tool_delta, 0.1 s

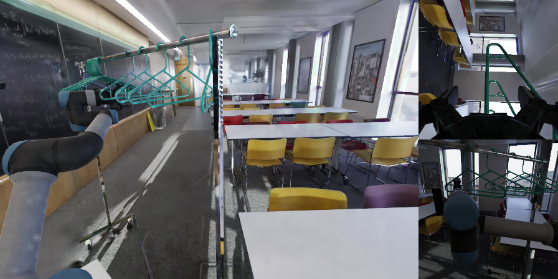R -449 75 1135, 85 1 53, -1 -100 3, 85. Camera 723, -1 28 96, 100 3 0

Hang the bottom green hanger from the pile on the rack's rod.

R503497501500501500501
